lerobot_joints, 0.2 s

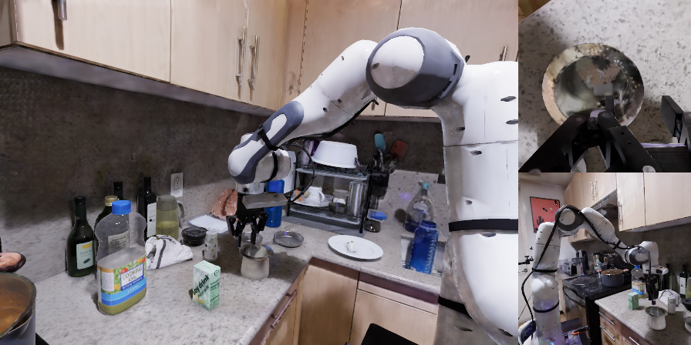R joints 7 11 -20 -121 5 133 7, 557 -122 119, 0 -1 -100, 41 91 -1, 50. Camera 96 488 470, 57 -81 -16, -81 -58 7
{"j1.pos": 6.8, "j2.pos": 11.4, "j3.pos": -19.6, "j4.pos": -121.5, "j5.pos": 4.8, "j6.pos": 132.9, "j7.pos": 7.3, "grip.pos": 56}

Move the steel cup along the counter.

{"j1.pos": 6.0, "j2.pos": 15.7, "j3.pos": -18.6, "j4.pos": -122.0, "j5.pos": 7.7, "j6.pos": 137.2, "j7.pos": 5.5, "grip.pos": 55}
